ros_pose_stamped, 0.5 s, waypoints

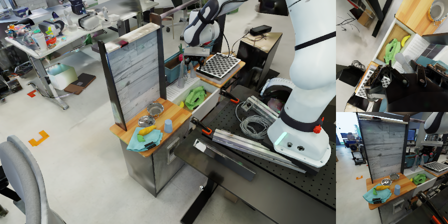R 603 -199 175, -1 0 -100, 82 57 -1, 65. Camera -13 716 898, 48 -53 -70, -74 -67 0
pose: {position: {x: 0.6032, y: -0.1987, z: 0.1751}, orientation: {x: -0.464, y: -0.886, z: 0.004, w: 0.006}}
gripper: {position: 0.0652}

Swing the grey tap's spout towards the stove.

pose: {position: {x: 0.6184, y: -0.2724, z: 0.1830}, orientation: {x: -0.462, y: -0.887, z: 0.000, w: 0.004}}
gripper: {position: 0.0657}
